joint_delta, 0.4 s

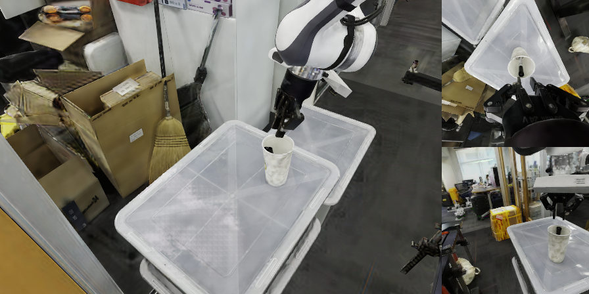R joints -10 34 -7 -111 35 146 -89, 620 -145 208, 16 22 -96, -70 71 5, 31. Camera 376 406 729, 45 -55 -70, -81 -59 -5

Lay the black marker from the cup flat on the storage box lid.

R480528515531508485467501
